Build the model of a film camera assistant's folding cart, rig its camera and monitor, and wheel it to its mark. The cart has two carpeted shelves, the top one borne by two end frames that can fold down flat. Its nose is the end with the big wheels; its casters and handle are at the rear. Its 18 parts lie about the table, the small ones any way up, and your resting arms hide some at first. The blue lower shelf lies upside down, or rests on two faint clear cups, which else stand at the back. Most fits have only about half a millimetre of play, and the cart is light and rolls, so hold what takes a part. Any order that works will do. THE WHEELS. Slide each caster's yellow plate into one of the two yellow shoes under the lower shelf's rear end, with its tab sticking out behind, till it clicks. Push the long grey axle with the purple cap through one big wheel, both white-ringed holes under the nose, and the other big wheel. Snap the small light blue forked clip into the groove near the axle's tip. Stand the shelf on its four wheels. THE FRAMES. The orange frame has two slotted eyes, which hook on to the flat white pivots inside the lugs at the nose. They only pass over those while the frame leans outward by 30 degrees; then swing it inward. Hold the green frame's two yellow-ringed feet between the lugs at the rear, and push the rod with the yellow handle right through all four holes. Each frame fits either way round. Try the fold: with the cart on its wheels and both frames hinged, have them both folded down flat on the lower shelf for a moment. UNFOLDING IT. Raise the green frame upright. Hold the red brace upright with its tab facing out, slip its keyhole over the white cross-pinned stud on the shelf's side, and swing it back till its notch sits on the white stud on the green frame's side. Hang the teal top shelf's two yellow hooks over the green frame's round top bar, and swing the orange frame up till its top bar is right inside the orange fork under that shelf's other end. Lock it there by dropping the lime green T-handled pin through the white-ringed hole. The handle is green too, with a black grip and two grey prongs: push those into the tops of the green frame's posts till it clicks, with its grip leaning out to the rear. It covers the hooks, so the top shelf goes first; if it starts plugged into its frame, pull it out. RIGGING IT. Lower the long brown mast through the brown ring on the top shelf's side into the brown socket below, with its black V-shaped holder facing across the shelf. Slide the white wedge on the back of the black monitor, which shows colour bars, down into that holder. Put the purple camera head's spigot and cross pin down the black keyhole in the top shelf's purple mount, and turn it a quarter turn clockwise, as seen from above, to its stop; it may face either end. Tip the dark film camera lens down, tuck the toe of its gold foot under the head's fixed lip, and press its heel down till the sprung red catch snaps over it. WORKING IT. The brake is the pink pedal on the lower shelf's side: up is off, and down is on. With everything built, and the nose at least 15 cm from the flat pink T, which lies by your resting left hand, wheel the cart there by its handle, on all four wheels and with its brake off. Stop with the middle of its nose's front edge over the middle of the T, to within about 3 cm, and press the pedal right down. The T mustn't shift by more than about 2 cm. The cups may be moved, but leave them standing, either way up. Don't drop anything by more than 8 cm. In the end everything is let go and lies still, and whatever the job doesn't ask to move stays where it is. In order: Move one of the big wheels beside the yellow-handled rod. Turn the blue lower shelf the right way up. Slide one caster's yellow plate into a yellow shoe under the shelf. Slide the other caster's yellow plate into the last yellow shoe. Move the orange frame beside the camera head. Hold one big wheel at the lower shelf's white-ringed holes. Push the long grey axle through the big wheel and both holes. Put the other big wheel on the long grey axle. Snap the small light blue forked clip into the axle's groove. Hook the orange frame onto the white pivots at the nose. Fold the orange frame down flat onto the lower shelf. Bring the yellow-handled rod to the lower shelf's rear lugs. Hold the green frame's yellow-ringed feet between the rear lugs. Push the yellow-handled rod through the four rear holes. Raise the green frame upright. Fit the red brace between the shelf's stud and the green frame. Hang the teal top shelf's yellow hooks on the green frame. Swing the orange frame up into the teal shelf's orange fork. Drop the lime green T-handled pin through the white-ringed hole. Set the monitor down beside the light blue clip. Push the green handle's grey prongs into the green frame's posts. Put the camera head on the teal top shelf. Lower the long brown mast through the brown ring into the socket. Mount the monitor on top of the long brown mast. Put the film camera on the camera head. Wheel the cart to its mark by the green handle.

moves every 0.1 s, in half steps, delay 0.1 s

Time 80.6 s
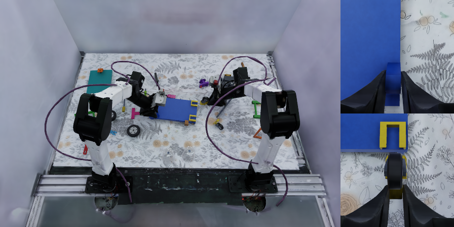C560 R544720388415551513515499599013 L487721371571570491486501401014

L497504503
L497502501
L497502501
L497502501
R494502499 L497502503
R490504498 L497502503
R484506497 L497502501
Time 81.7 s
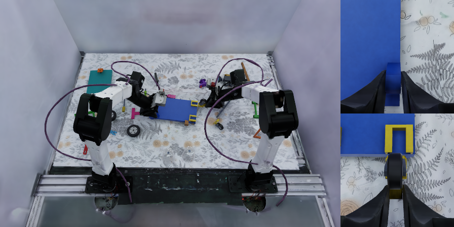C560 R541722387415551512514500599013 L487721371571570491486501401014

R501498503
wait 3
R498498504
R496498505
R491498505
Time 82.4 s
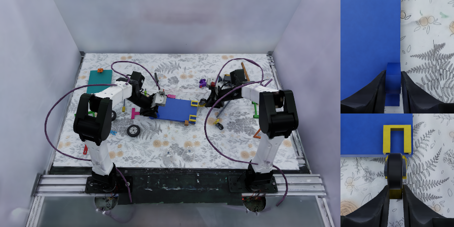C560 R541722388415551513515500599013 L487721371571570491486501401014

R487498505
R485498504
R485498504
R491500505
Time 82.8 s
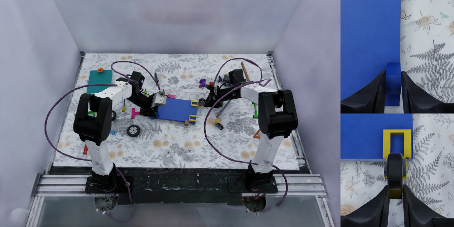C560 R540722388415552513515500599013 L487721371571570491486501401014

R493498506
R496498505
R496498505
R496498505
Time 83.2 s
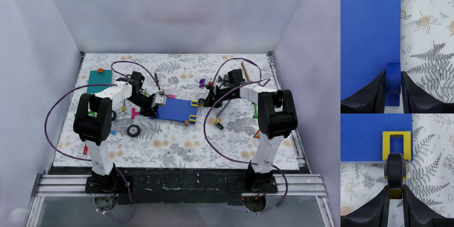C560 R539722388416552513515500599013 L487721371571570491486501401014

R497498503
R497498503
R497498503
hold
hold
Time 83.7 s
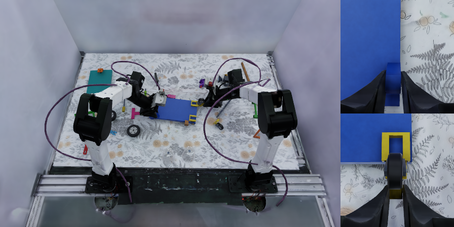C560 R539722388415552513515499599013 L487721371571570491486501401014

hold
R490498502
R481498505
R473498506
R473498508
R473498506
